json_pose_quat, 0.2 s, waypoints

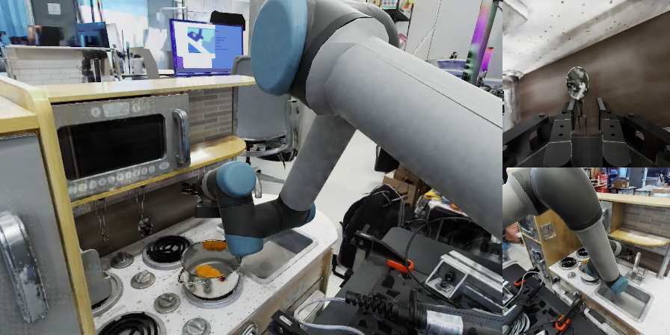R 827 -101 113, 83 -28 -49, 41 89 19, 23. Camera 186 389 499, 62 -69 -36, -73 -68 4
{"arm": {"position": [0.827, -0.101, 0.113], "rotation": [0.506, 0.231, 0.830, -0.028], "gripper": 0.023}}

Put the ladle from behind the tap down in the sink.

{"arm": {"position": [0.827, -0.087, 0.122], "rotation": [0.517, 0.233, 0.821, 0.067]}}
